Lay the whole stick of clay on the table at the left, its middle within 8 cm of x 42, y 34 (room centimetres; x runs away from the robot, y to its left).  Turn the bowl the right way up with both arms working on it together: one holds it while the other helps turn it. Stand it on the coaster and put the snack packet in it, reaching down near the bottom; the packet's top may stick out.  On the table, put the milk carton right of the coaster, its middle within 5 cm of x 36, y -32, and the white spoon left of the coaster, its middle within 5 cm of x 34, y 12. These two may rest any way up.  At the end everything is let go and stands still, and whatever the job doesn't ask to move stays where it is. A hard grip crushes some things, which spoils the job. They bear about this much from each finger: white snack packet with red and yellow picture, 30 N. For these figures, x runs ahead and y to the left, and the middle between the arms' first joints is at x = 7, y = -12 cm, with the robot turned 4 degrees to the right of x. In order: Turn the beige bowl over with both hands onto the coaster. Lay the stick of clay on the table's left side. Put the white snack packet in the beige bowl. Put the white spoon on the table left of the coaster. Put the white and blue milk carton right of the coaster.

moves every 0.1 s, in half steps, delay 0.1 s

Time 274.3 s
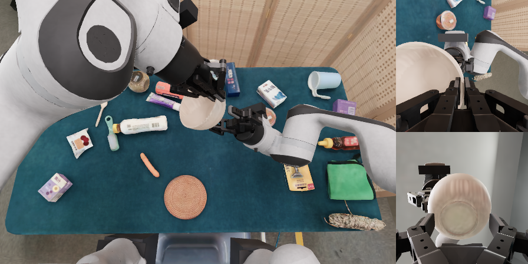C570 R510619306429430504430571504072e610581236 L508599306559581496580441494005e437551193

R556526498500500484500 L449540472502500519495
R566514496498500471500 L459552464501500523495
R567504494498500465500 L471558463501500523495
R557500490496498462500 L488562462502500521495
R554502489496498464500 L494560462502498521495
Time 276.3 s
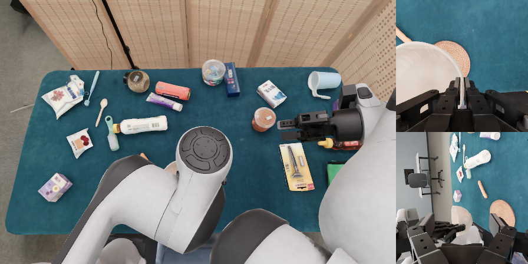C570 R551630298412547506547588497072e523559227 L500656269498600500600502493005e443561169

R525504489498500463500 L500566480501500513495
R523504489496500462500 L500568484502500511495
R525506489496500462500 L497570485502500511495
R525504491498500463500 L498570489500498508495
R511502494498500479500e471520493 L498542498e511486533
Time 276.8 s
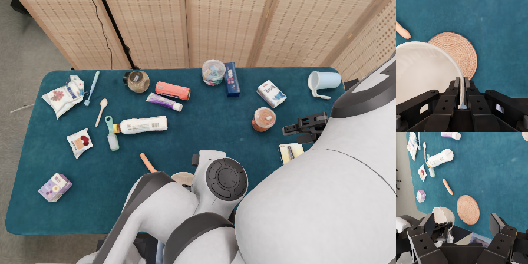C570 R558631295433574504574567495072e509567225 L500672263488599501599512493005e446559172

Re493506496 L500514502e496486528
Re506494501 L497498503e483486521
Re505496503 Le483486521
Re500500502 L496504499e484486525
Re500500500 L494504501e483488523
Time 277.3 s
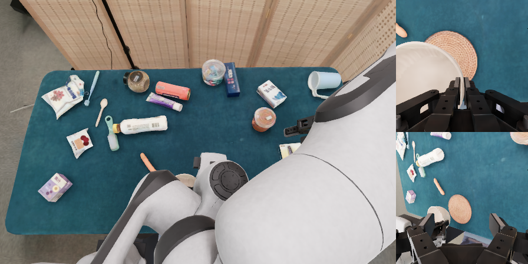C570 R559631295437578504578563495072e505569225 L501676263487599501599513494005e446556179

Re500500502 Le483488523
R513502497500500484500 L501530496
R513502497500500484500e478518497 L500528498e497486540
R501498496500498492500e484512498 L498520500e492486537
R494500499e502496498 Le485490523
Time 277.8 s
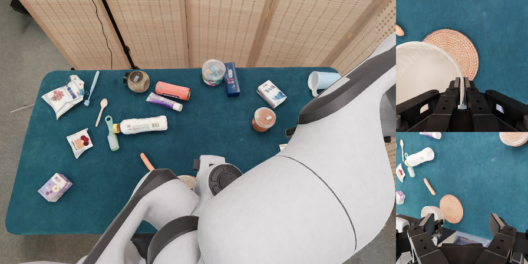C570 R561632294444583503583556495072e502571224 L500680263487599501599513494005e444554185

R504500501e508494502 Le483490521
Re502498500 L499502496e486490526
Re500500500 Le486490528
Re500500500 Le486492526
Re500500500 Le487492524
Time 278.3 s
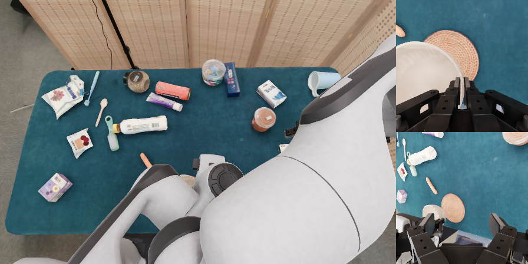C570 R560632294443582503582557495072e503571224 L500679263487599501599513494005e441552189

Re500500500 Le488492524
Re500500500 Le488492524
Re500500500 Le488494524
Re500500500 Le489494522
Re500500500 Le489494522
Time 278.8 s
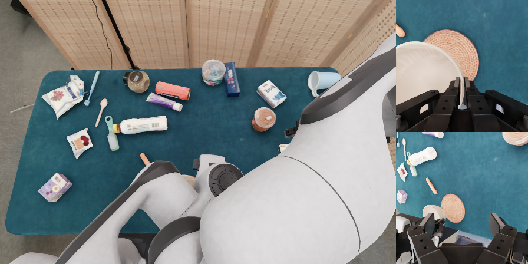C570 R560632294443582503582557495072e503571224 L500679263487599501599513494005e438551193

Re500500500 Le489494522
Re500500500 Le489494522
Re500500500 Le489496520
R513502497500500484500 L500530500
R513502497500500484500e478518497 L500530500e508496539
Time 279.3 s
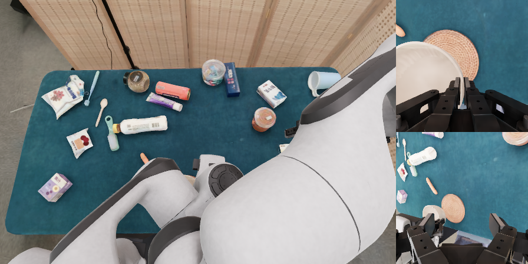C570 R561632294444583503583556495072e502571224 L500680263487599501599513494005e436550196

R501500494500500492500e484514497 L500522500e503496533
R495500497e501498496 L502496502e491498514
R504498499e506494499 L502492500e488498510
Re502496498 Le491498514
Re500500498 Le490498516
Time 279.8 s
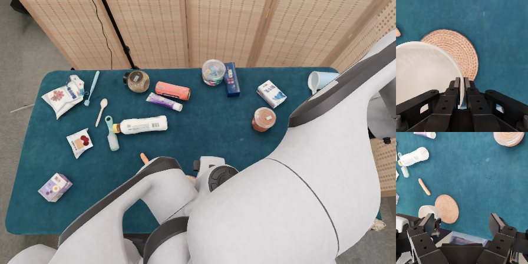C570 R562632294448586504585552495072e500573224 L500683263487599501599513494005e436549201

Re500500498 Le492498517
hold
hold
hold
hold
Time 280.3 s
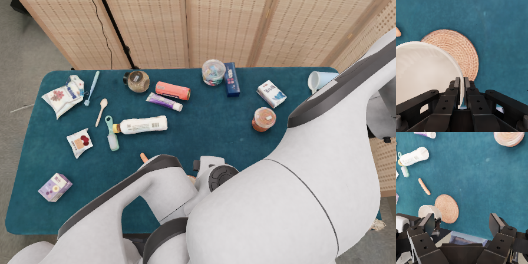C570 R562632294449586503586552495072e500573224 L500683263487599501599513494005e435549203

hold
hold
hold
hold
Re513482480
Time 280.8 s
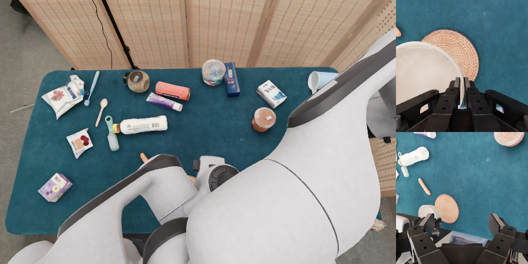C570 R562632294448586503585552495072e501573223 L500683263487599501599513494005e435549204

Re525464461
Re537452445
Re541454444
Re542460448
Re551456444
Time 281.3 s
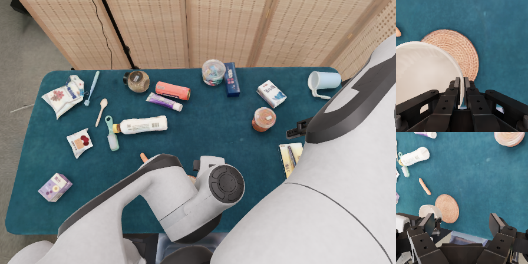C570 R562631294448586503586552495072e506566215 L500683263487599501599513494005e435549204

R502504500e563452440
R502504500e567454439
R500504500e568458441
R500504502e570462442
R502506502e576464443
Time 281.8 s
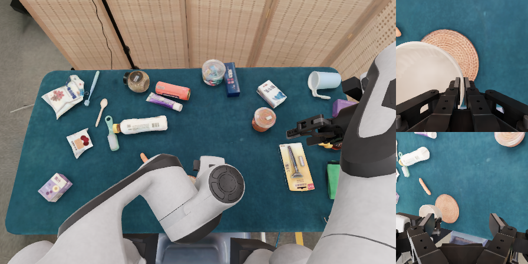C570 R562631294449586504586552495072e516558204 L500683263487599501599513494005e435549204

R504508501
R502508500
R500506500
hold
hold
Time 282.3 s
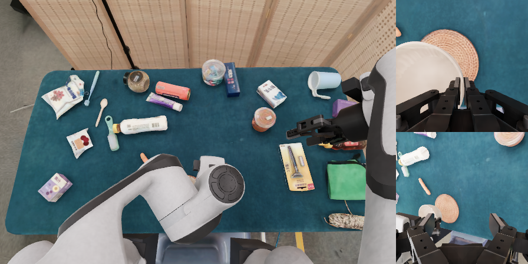C570 R562632294449586503586552495072e523555199 L500683263487599501599513494005e435549204

hold
hold
hold
hold
hold
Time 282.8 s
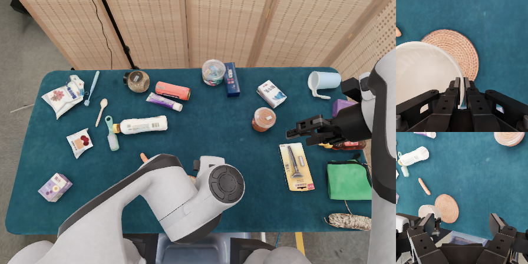C570 R562632294448586503585552495072e525554198 L500683263487599501599513494005e435549204

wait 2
L498516500
L498534500
L500550500500502500495
L500550502
L500538502
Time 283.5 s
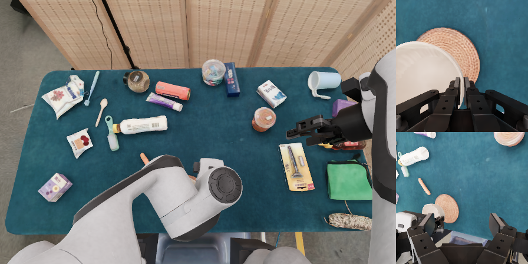C570 R562632294448586503585552495072e525554198 L500690262486599500599514493005e439549209

L500522502
L500518500
L500518500
L500522500
L500518500
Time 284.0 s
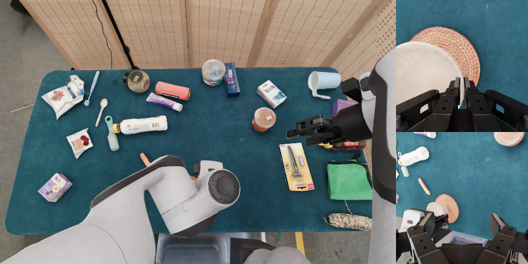C570 R562632294448586503585552495072e525554198 L500696263486599500599514493005e443549215

L500508500
L500508500
L500512500
L500518500
L500512500
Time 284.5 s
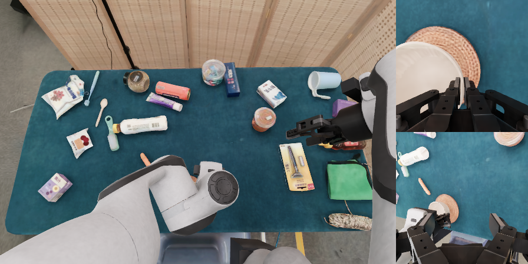C570 R562632294448586503585552495072e525554198 L500699263486599501599514493005e445550218

hold
hold
hold
hold
L500500500500500500525
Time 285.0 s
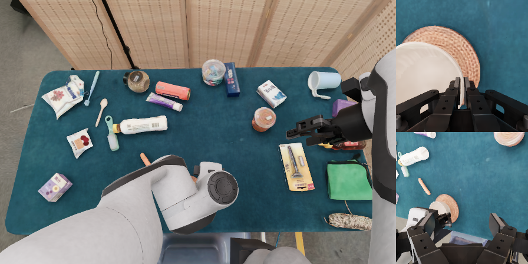C570 R562632294448586503585552495072e525554198 L500700263486599501599514493005e445550220

L500500500500500500525
L500500500500500500524
L500500500500500500515
L502480498500500500507
L506462499
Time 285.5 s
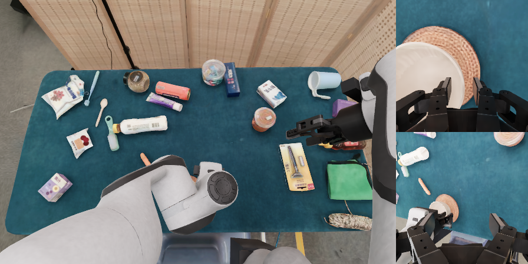C570 R562632294448586503585552495072e525554198 L500700263487599501599513493030e445550219

L493446505500494500500
L481448510500490500500
L458470523498484498500
L446488531499480496500
L439500534499478496518
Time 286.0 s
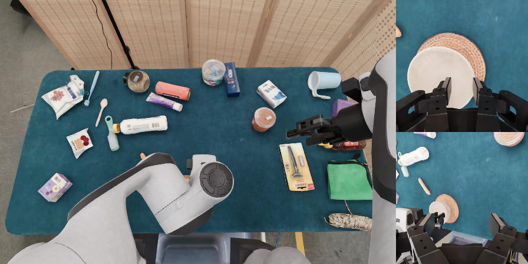C570 R562632294448586503585552495072e525554198 L495690267488599500599512503030e438549208

L443500534501480496518
L446498533501480496516
L444498533501478496508
L442498532501478494500
L444498533501480494500
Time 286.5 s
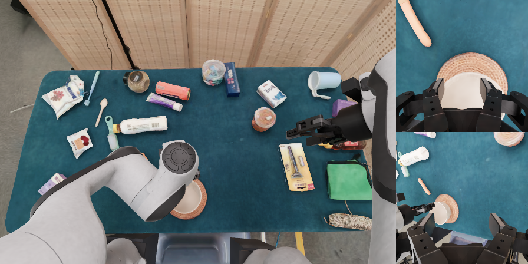C570 R562632294448586503585552495072e525554198 L479690276491600499597509523048e434549207

L443500534501480496500
L445502535501480496500
L445502535501480496500
L444506533501480496500
L443510534501480496500
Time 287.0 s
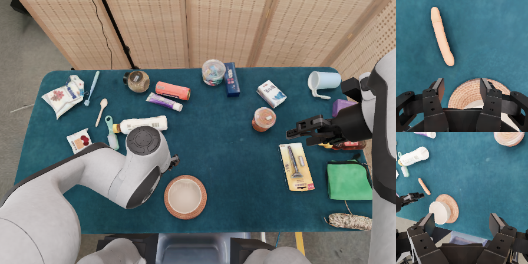C570 R562632294448586503585552495072e525554198 L464690285495600499591505541048e432548207

L449512534501480496500
L469510522500488498500
L478512518500492498500
L480514516500490498500
L474518517498488498500
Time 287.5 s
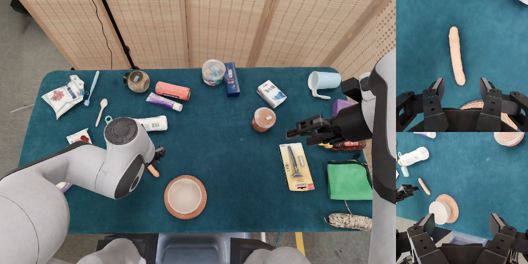C570 R562632294448586503585552495072e525554198 L454692291498600500584502553048e432548212

L480514516498492498500
L492508510
L495510505500496498500
L497514503500494498500
L497516503500494498500
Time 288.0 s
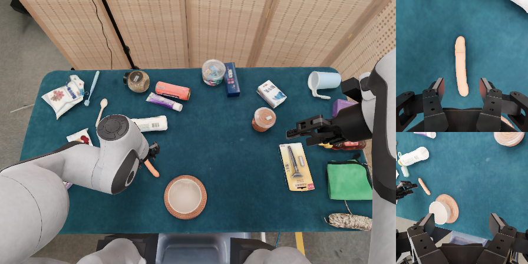C570 R562632294448586503585552495072e525554198 L450695293499600500581501558048e432549217

L497516503
L497514503500494500500
L497512503
L499508504
L500502502
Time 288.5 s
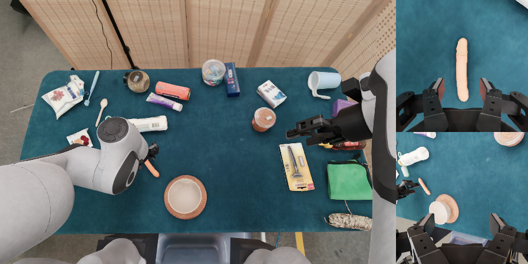C570 R562632294448586503585552495072e525554198 L449699294499600500579501562048e433549221

L500500502
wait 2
L497512503
L495522505
L495536505
L497538503
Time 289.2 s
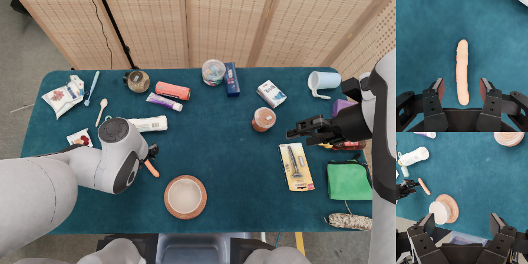C570 R562632294448586503585552495072e525554198 L449702294499600500579501562048e433550225

L499532504
L499520504
L499514504
L500514502
L500518500
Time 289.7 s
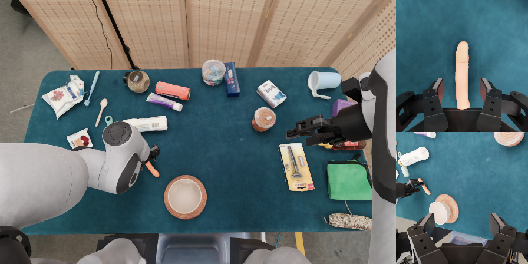C570 R562632294448586503585552495072e525554198 L448708294499600500579501562048e435552233

L500516502
L500514502
L500514502
L500512502
L500506502500500498460
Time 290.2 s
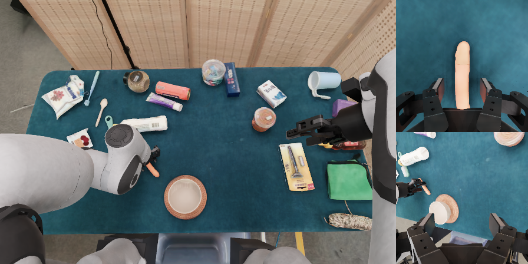C570 R562632294448586503585552495072e525554198 L448712294499600500579501562048e435553238

L500500502500500498460
L500500500500500500460
L500500500500500500463
L500500500500498500472
L498500500500498500481
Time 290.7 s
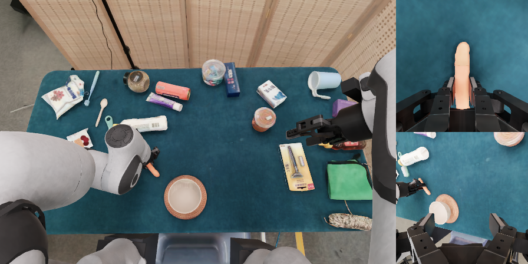C570 R562632294448586503585552495072e525554198 L448712295500600500579500562016e436554239

L500502500500500500487
L500502500500500500487
L500502500500500500487
hold
L500482500
L500462500
L492426498500492500490
L484408497500486500490
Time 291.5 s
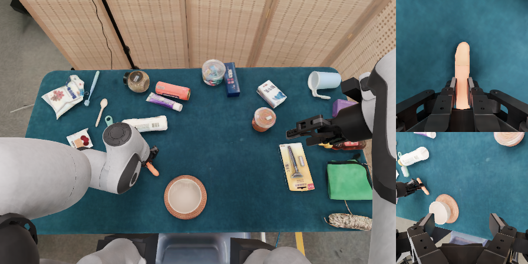C570 R562632294448586503585552495072e525554198 L448707295500600500578500563013e435552233

L466422495498484500490
L452446493498482500490
L440470495498482500490
L438474494500484500490
L434480493500486502490
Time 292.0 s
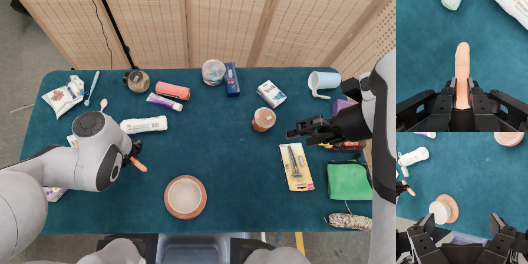C570 R562632294448586503585552495072e525554198 L435691294500600500566500575013e430548213

L431486495500484500490
L431494497500484500490
L431496497500484500490
L431496495500484502490
L431496497500484502490
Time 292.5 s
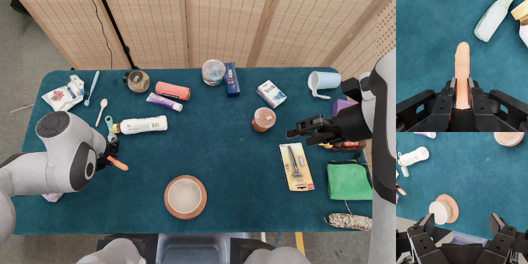C570 R562632294448586503585552495072e525554198 L419690293500600500555500584013e428548209

L431498497500484500490
L433498499500484500490
L431502499500484500490
L431504499500486500490
L433512499500486500490
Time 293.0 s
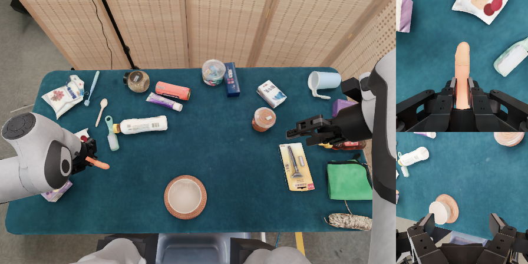C570 R562632294448586503585552495072e525554198 L401690292500600500541500591013e426549211

L434516500500484500490
L440526501500484502490
L443536500500484500490
L459546501500484500490
L471548502500486500490
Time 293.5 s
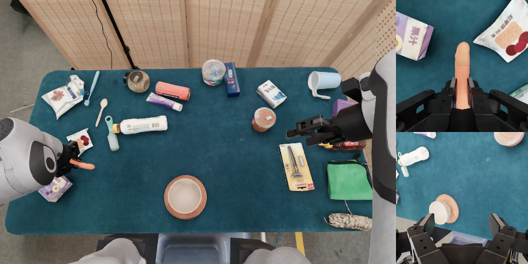C570 R562632294448586503585552495072e525554198 L385697291500600499527501596013e421550222

L485536505500490500490
L493528505502492500490
L497524505
L500524502500496498490
L500520502
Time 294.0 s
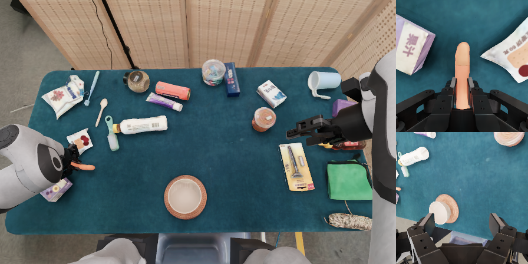C570 R562632294448586503585552495072e525554198 L382706291499600500519501598013e418553234

L499512506500496500490
L501512504
L502514502
L502514502
L501512504
